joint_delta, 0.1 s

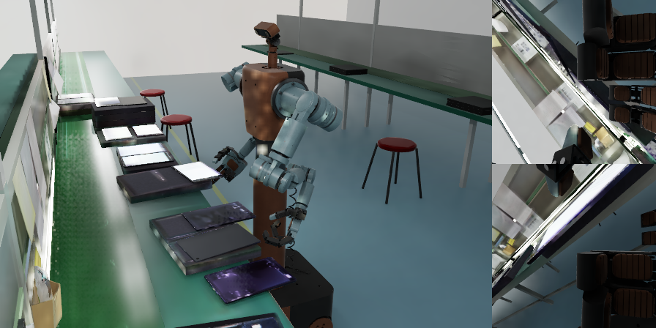R joints 64 -92 20 90 -59 -104 27, 176 -271 28, 85 52 0, -13 22 97, 112, tips -77 -53 120, -110 -180 111, -86 -193 106, -14 -82 62, 5 -92 52. L joints -122 -84 44 104 -12 -125 -105, 202 418 59, 85 -41 33, 43 19 -88, 42, tips -74 77 106, -78 130 113, -55 140 112, -12 83 63, 8 92 53. Torso joints 137. Base. Camera 859 1809 858, -36 -87 -34, -93 38 0

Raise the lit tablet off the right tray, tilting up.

R509500507501508504491457t502488494i520536508m519537510r500500499l500500500 L500500500500500500500501t500500500i500500500m500499500r500500500l500500500
